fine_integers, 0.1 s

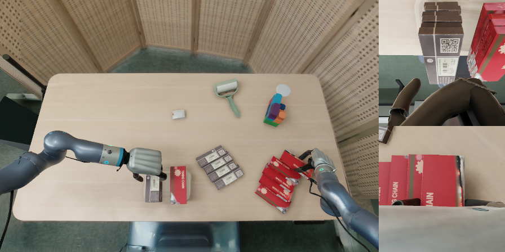R 387 -469 48, 9 56 -82, 77 -57 -31, 57, tips -20 90 123, -37 136 138, -41 83 88, -49 72 69, -62 80 53. L 304 110 163, -57 -3 -82, 4 -100 0, 55, tips 16 84 125, 32 130 140, 31 77 82, 45 70 68, 61 81 61. Camera 223 -27 897, 36 1 -93, 2 -100 0
38663,-46895,4765,-23696,-10704,-4451,5662,-1999,8964,12299,-3667,13550,13762,-4072,8312,8765,-4908,7241,6853,-6218,8024,5289,30435,10963,16328,29798,558,-9417,5505,1597,8438,12502,3158,12965,14012,3087,7700,8201,4501,6950,6824,6098,8065,6055

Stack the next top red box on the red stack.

38777,-46904,4939,-23724,-10736,-4454,2759,-2000,8961,12302,-3667,13548,13762,-4071,8312,8764,-4905,7241,6847,-6216,8025,5285,30419,10958,16327,29810,572,-9406,6234,1591,8467,12474,3159,12940,14009,3087,7700,8199,4500,6951,6823,6098,8065,6054
